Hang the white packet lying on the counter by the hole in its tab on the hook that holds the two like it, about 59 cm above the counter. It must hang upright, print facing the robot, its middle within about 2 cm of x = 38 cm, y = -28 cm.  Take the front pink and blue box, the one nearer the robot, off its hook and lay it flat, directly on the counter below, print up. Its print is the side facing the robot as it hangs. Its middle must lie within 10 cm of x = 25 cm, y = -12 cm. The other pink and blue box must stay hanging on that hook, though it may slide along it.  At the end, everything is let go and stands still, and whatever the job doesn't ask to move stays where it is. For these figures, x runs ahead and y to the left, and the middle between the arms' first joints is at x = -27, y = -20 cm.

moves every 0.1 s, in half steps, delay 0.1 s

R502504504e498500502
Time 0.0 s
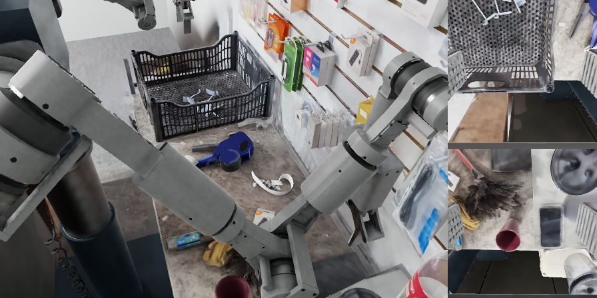C545 R555645342501600502532502405082e521621317 L466644536499600499534499406082e432624545

R508518517502494502500e495506507 L496500498
R514532537502488502500e491508513 L496500498
R518548554502482502500e488510521
R518564570502478504500e483514528
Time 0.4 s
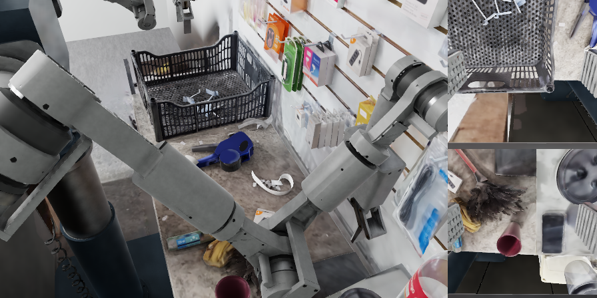C545 R559650349500600503539503408082e520622319 L466644536499600499534499406082e432624545

R515576583504474504500e482514532
R509592598504470504500e478516537
R502604604502470504500e476516539
R486616610502466504500e473514543
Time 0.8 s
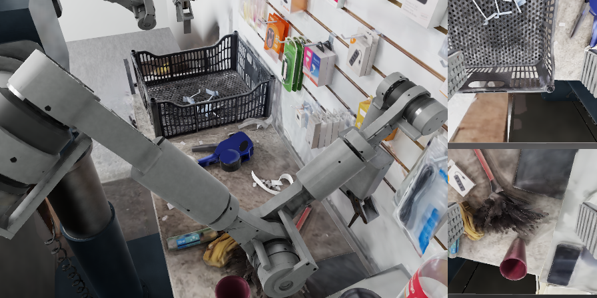C545 R562668369497600506558506419082e516625327 L466644536499600499534499406082e432624545

R474624612502466502500e471516544
R462628609502466502500e469514544
R451630604502464500500e469512544
R446624593502466498500e469510542
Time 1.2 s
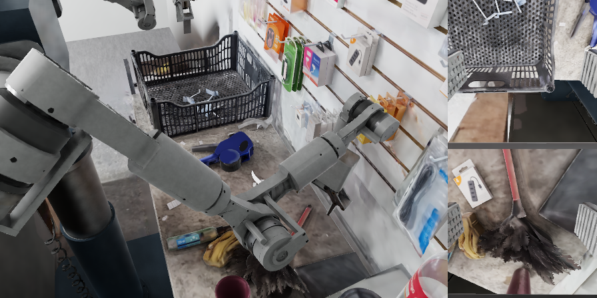C545 R555698395497600507580507440082e509627337 L466644536499600499534499406082e432624545

R439622581500466498500e470508540
R433616570500468496500e470506540
R436604556500470496500e472506533
R440592543500474496500e473504531
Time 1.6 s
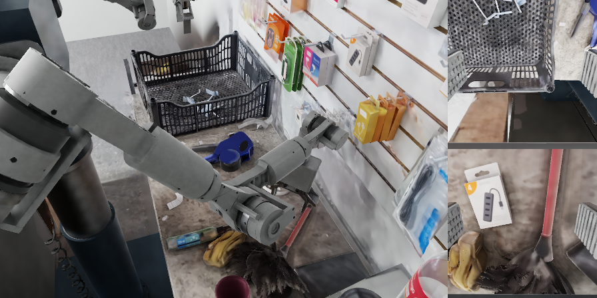C545 R544719408498600506591504458082e504628343 L466644536499600499534499406082e432624545

R449578534499478494500e477504527
R456562523500482496500e480502522
R468544516500486498500e486502516
R479526508500492498500e491500509
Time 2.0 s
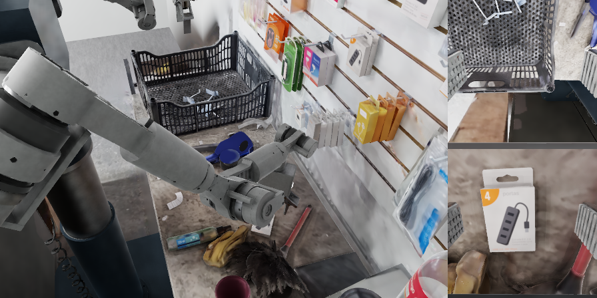C545 R536732414501600505596500472082e501628348 L466644536499600499534499406082e432624545

R488512503e496502502
R496506500
R496504500
R496504500
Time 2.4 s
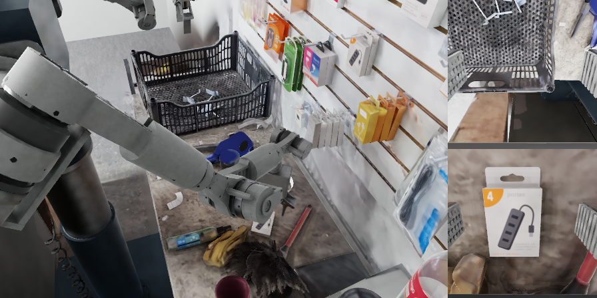C545 R535733414502600505596499473082e500628349 L466644536499600499534499406082e432624545

R496504502
R496502500
hold
R498504498
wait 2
R498512502498500500495
R496524502494500499495
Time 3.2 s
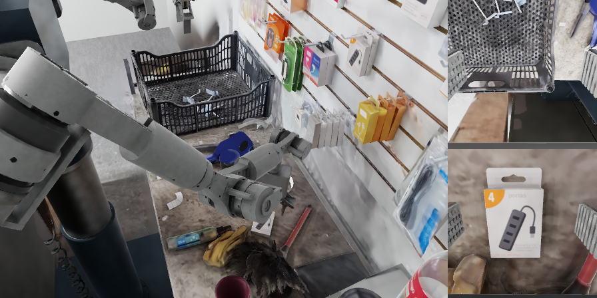C545 R535736414502600504596499472080e500627351 L466644536499600499534499406082e432624545

R494514503
R494512505496500500500
R494522503496500500500
R494514503
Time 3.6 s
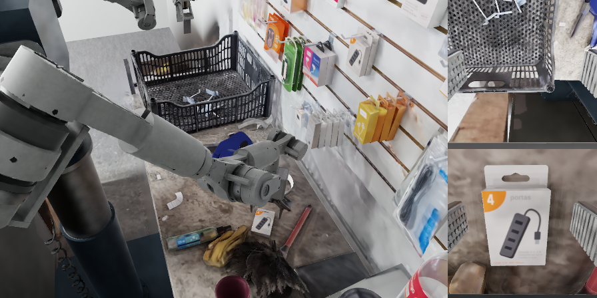C545 R534739414503600500596498473077e499624356 L466644536499600499534499406082e432624545

R498512502498500500500
R498518502e505460542
R496514502
R500512500
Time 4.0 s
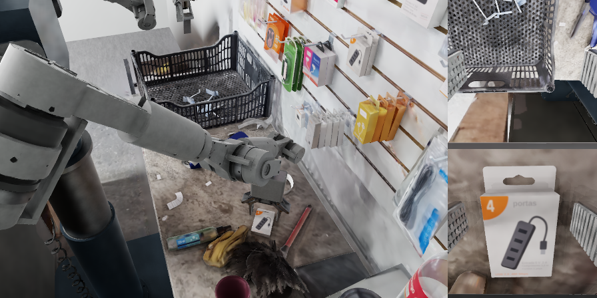C545 R534743415503600500596497472077e500618363 L466644536499600499534499406082e432624545

R498512504e490496517
R496512502
R496508502498500500495
R496504502498500502495
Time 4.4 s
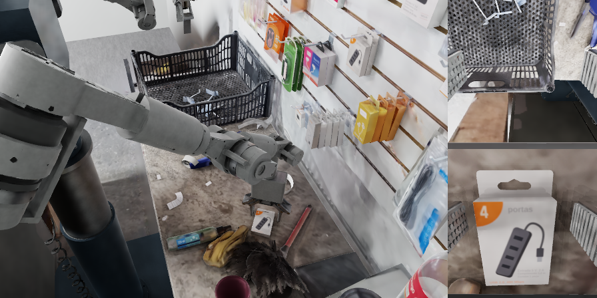C545 R534744414504600500596497473075e498617366 L466644536499600499534499406082e432624545

R496502504498500502495
R496502502498500502494
R494502503498500502494
R498502502500502502495
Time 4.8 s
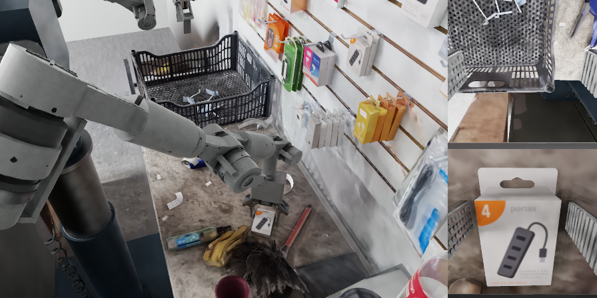C545 R534744415503600500596497473067e497617367 L466644536499600499534499406082e432624545

R498500502500500502494
R500500500498500500494
R500502500498500500495
R500502500500500500494
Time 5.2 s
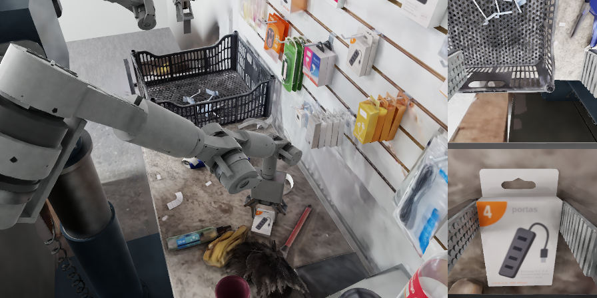C545 R534744415503600500596497473059e497617367 L466644536499600499534499406082e432624545

R500500500498500500494
R500500498498500500495
R500502500500500502494
R502502500500500500494
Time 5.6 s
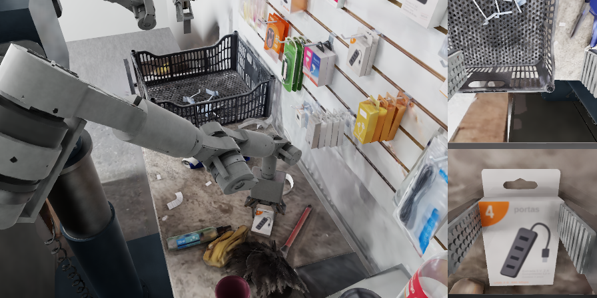C545 R534744415503600500596497473056e496617368 L466644536499600499534499406082e432624545

R502500500498500500495
R500500500498500500495
R500490500500500500507
R500478500
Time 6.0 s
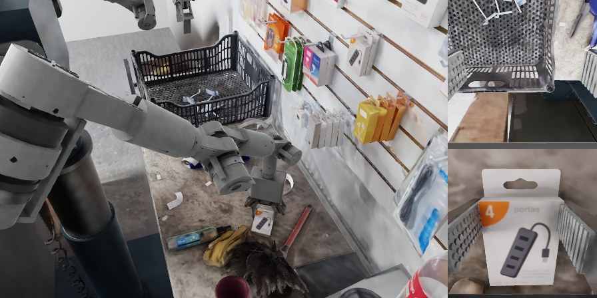C545 R533743415502600500596498472055e499613369 L466644536499600499534499406082e432624545

R502484498
R510474499e538440514
R504470502
R498482504
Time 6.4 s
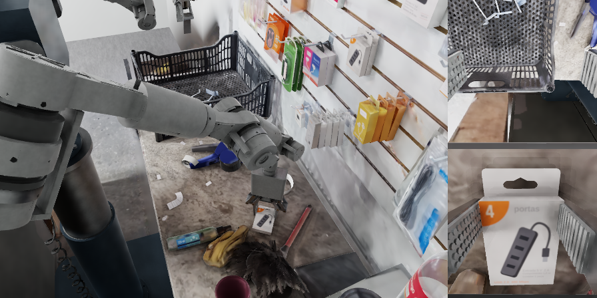C545 R533740414502600499596498473055e505605371 L466644536499600499534499406082e432624545

R497494506
R497498508
R497498506
R497498506
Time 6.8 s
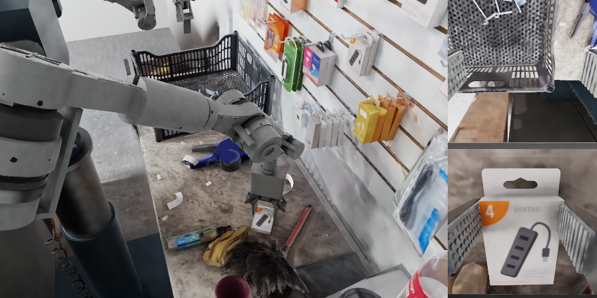C545 R533739414503600499596497473055e506602371 L466644536499600499534499406082e432624545

R497498506
R496500504
hold
hold
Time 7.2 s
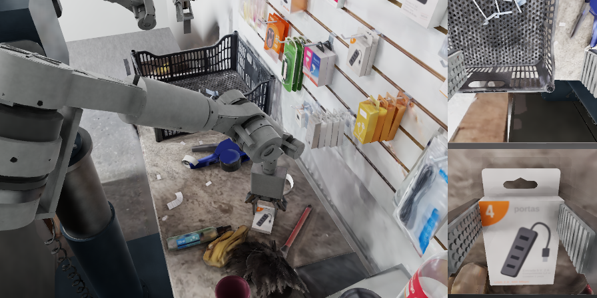C545 R534738415503600499596497473055e506602371 L466644536499600499534499406082e432624545

R504496500498502500500e496504500
R518488496496508498500e496502502
R533478492493516495500e496500502
R547462493491524493500e494496505
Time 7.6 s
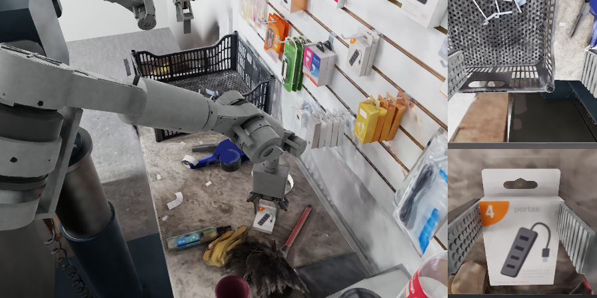C545 R537736413503600496594495466055e505602372 L466644536499600499534499406082e432624545

R552446500491528491500e493496507
R548432511493530489500e491494509
R539418526494530487500e491494507
R530406531492526487500e491498507
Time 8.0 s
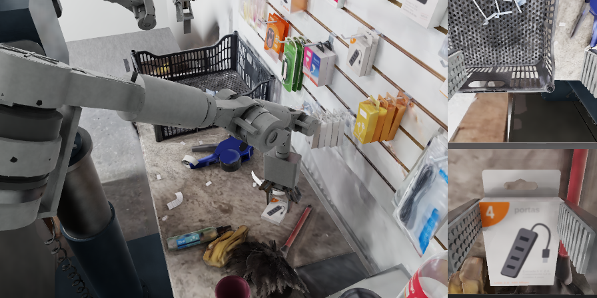C545 R545722415508599489582487444055e504601373 L466644536499600499534499406082e432624545

R504402538493524489500e489498509
R477404543493524489500e485502510
R444406543495520493500e489500507
R427414528491512493500e496498500
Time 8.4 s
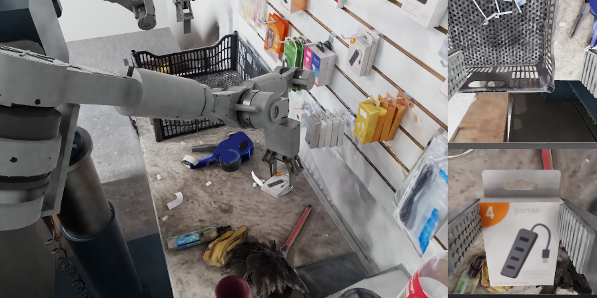C545 R540701424512598482569479431055e502600375 L466644536499600499534499406082e432624545

R424426507487508491500e494494505
R413432494485504492500e496494502
R419444479485500492500e498496502
R428456470485500492500e500496500
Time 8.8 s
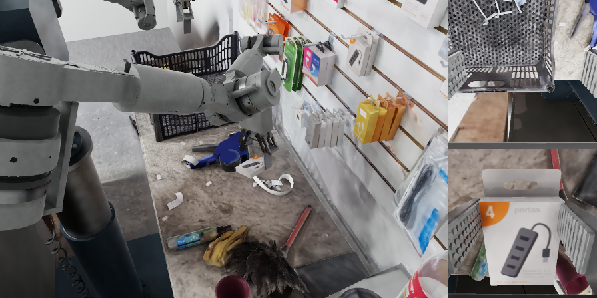C545 R520685420516593468564465431055e501600375 L466644536499600499534499406082e432624545

R444464466485498492500e498496502
R460474470489498493500e498496502
R478486482494498497500e500498500
R493494495e498498502
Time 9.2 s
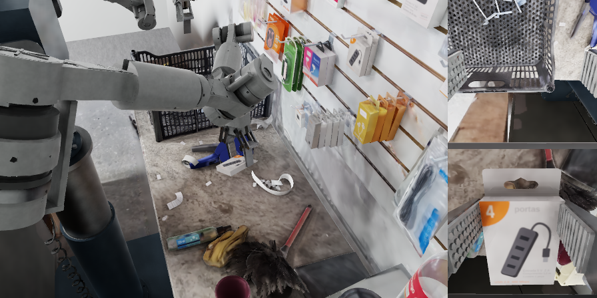C545 R512681415520590462563459435055e501599375 L466644536499600499534499406082e432624545

hold
hold
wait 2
R506496501502502498500e504500498
R523484507507502493500e513496490
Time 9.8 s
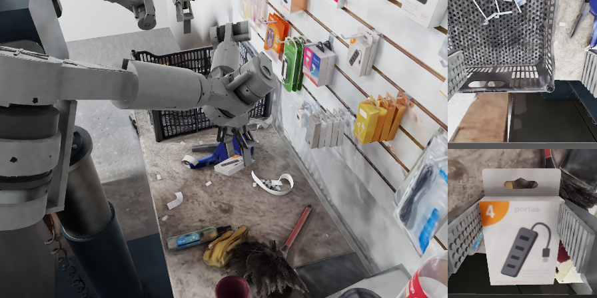C545 R512680416520590462563458435055e502599374 L466644536499600499534499406082e432624545

R544468515513504487500e526490483
R565450519518506480500e537482476
R579432521524506477500e549476468
R591416520529508473500e558470459
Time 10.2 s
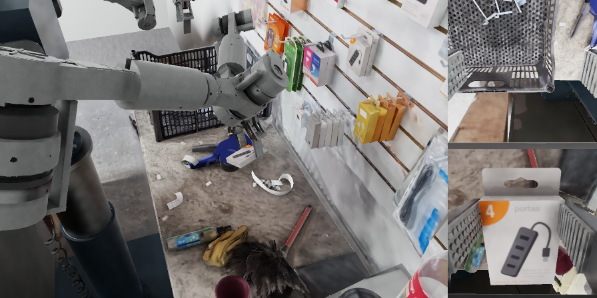C545 R524670420531591473555460427055e509595370 L466644536499600499534499406082e432624545

R596400515533510468500e561464453
R594386512535506468500e561458449
R589378504534506466500e560454443
R582372495536508466500e556450441
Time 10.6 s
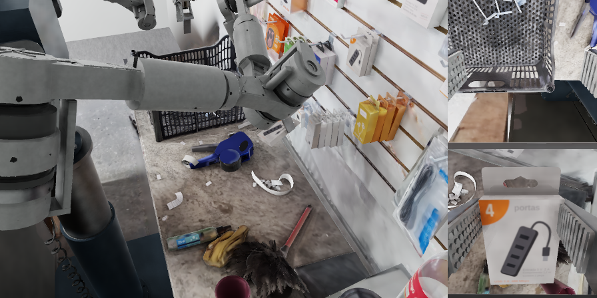C545 R544647422552585493541469414055e522587359 L466644536499600499534499406082e432624545

R571364486539504467500e555446433
R560366477537502468500e549446432
R545374473535502470500e541448437
R533384470531500472500e533450440
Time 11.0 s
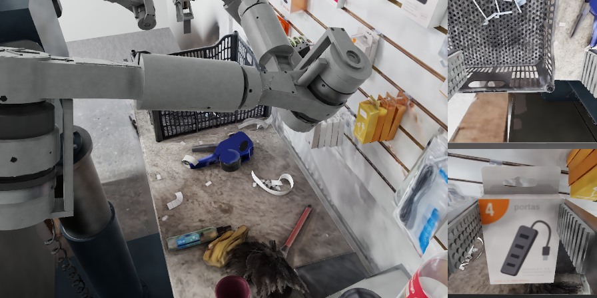C545 R556619419571570514533485407055e532576346 L466644536499600499534499406082e432624545

R522394467527500475500e528452443
R513412468524500479500e520460449
R507428471520498484500e517468454
R503448477515498488500e512476464
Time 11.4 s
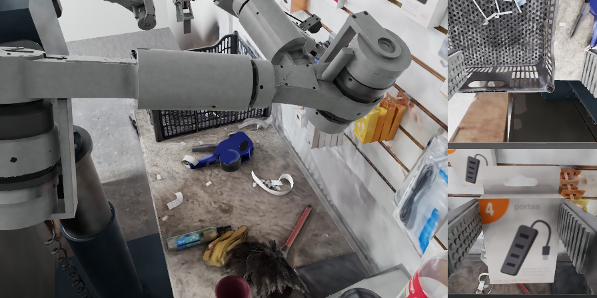C545 R559598412581553526532498405055e537568335 L466644536499600499534499406082e432624545

R502470486509498493500e507486477
R502490496e503494490
hold
hold
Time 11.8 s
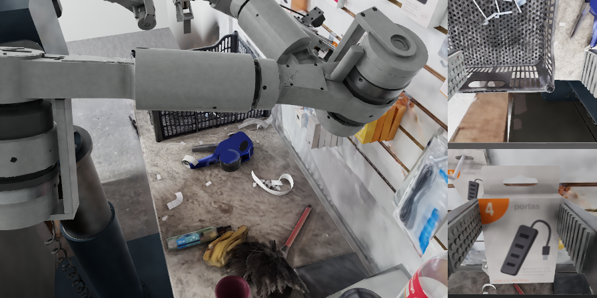C545 R560596410582550528533500405055e537566333 L466644536499600499534499406082e432624545

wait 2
R499500512e497500512
R501504544500502500500e488506540
R498508575498504500500e478510569
R494510589e469512584
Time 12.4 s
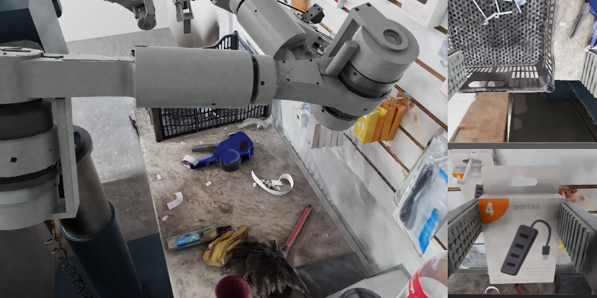C545 R560596418582550526530500405055e535567339 L466644536499600499534499406082e432624545

R491510582498502500500e468510574
R492510553e476506551
R493504523e489502523
R498500504
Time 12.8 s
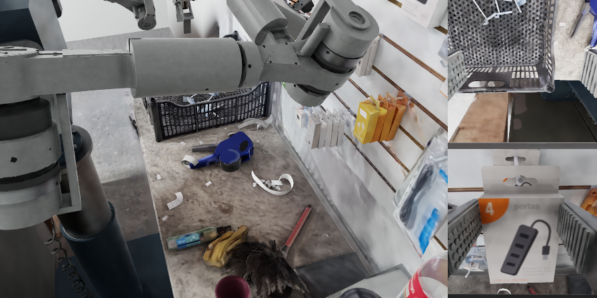C545 R558598430582551526530499405055e531568350 L466644536499600499534499406082e432624545

hold
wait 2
R506504499
R512508499
R512508499
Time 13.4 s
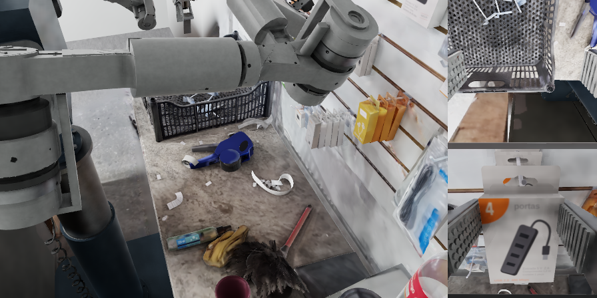C545 R560598431583550526530500405055e531568350 L466644536499600499534499406082e432624545

R508506499
R508506501
R508508503
R508510503500500496500
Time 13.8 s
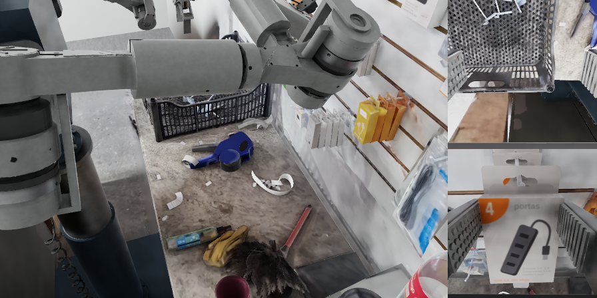C545 R562599431583549526530499405055e531569349 L466644536499600499534499406082e432624545

R508510503501500492500
R510512503503500492500
R511512505503500492500
R511514505503500492500
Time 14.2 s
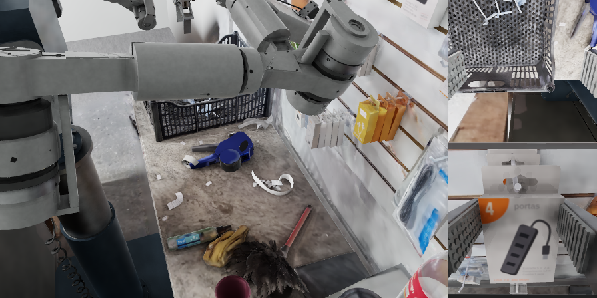C545 R564601431586544526530499404055e531572348 L466644536499600499534499406082e432624545

R511516505503500492500
R513510505503500488500
R513506507504500485500
R513504507505500487500
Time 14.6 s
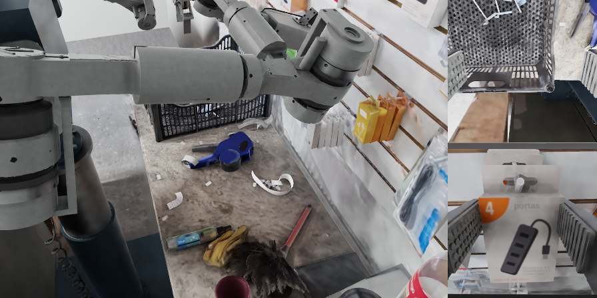C545 R567603433590535527530499404055e531574348 L466644536499600499534499406082e432624545

R511504505503500490500e500502500
R508502503503500490500
R509500505505500489500
R509502505503500490500
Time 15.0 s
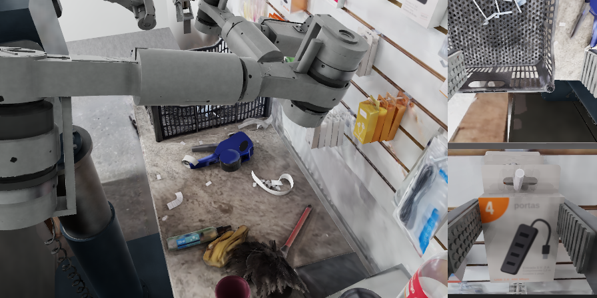C545 R570603434592526528529499404055e531577348 L466644536499600499534499406082e432624545

R508502503503500490500
R506504503503500492500
R506504503501500494500
R504502502502500496500
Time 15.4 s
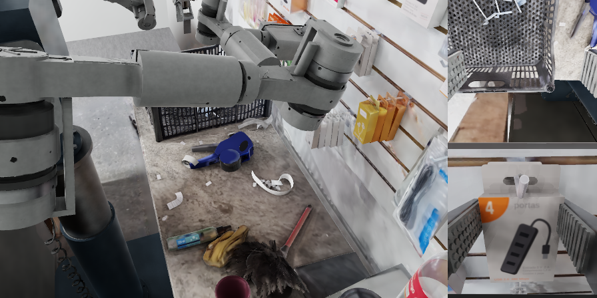C545 R571603435594520529529499404055e530578349 L466644536499600499534499406082e432624545

R504500502502500496500
R504500504501500494500
R504502502503500494500
R504502502
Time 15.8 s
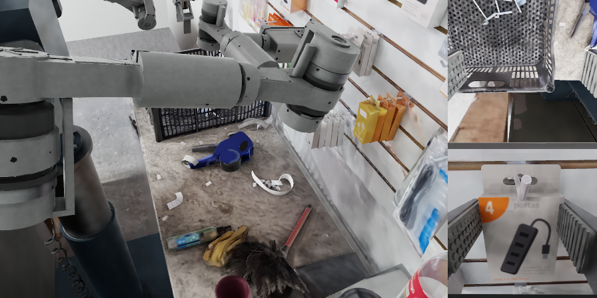C545 R572603435594516529529500404055e530579349 L466644536499600499534499406082e432624545

R504502502502500496500
R504500502501500494500
R502502502
R504502502502500496500
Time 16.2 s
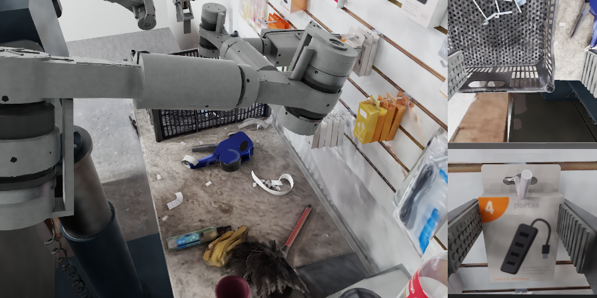C545 R573603435595513529529500404055e529581349 L466644536499600499534499406082e432624545

R504500504503500494500
R504502502
R504502502502500496500
R504500502501500494500
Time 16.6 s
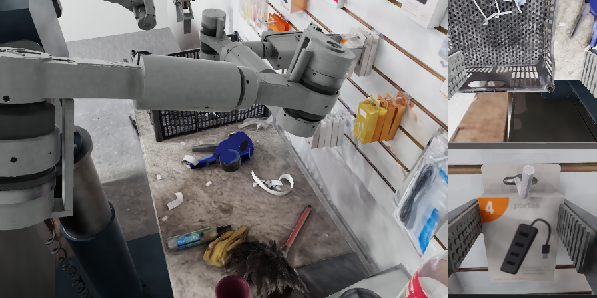C545 R574603436595508529529500404055e529582349 L466644536499600499534499406082e432624545

R502502502
hold
hold
hold
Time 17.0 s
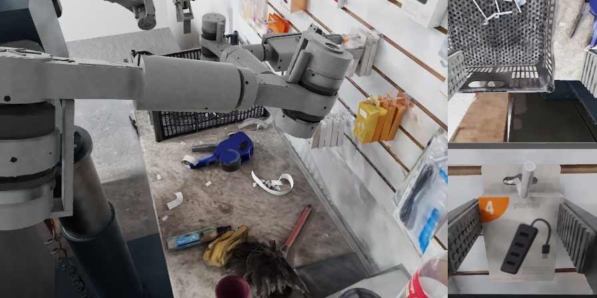C545 R574603436595507529529500404055e529582349 L466644536499600499534499406082e432624545

hold
R500500500500500500520
R500500500500500500520
R500500500500500500517
R500500500500500500506
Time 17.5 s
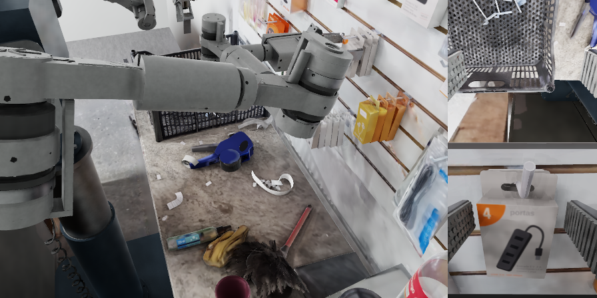C545 R574603436595507529529500404073e529582349 L466644536499600499534499406082e432624545

hold
hold
hold
R492498497
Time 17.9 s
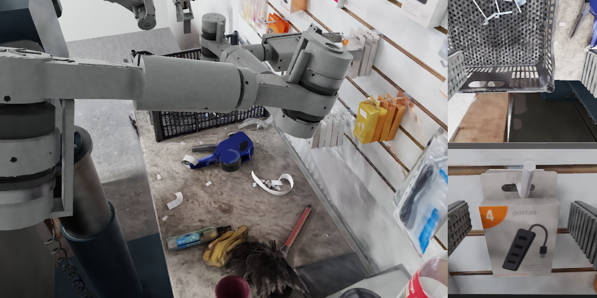C545 R574603436595507529529500404074e529582349 L466644536499600499534499406082e432624545

R483498494
R488498497
R488498497
R485498494
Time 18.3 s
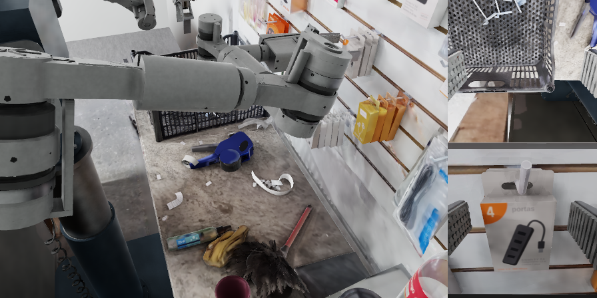C545 R572603435596507529529500404074e529582349 L466644536499600499534499406082e432624545

R485498496
R488496497
R488494497
R490494497
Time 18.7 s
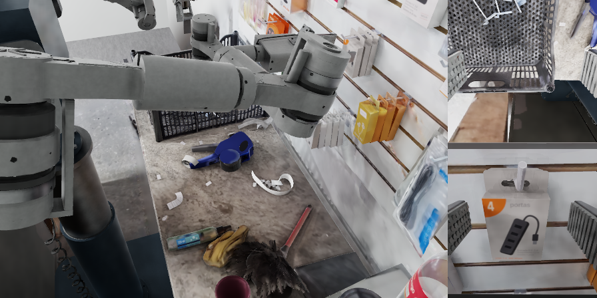C545 R569603434596507529529500404074e528582350 L466644536499600499534499406082e432624545

R492496497
R487492495
R483486496
R481484496
